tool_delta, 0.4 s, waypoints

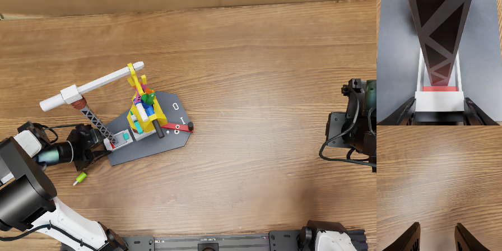R 303 663 224, 4 89 45, 100 0 -9, 32. L -277 876 242, 70 64 33, 43 0 -90, 42. Camera 900, -3 94 33, 100 4 0

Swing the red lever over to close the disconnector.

R500501501500500501501 L501499501500501500458
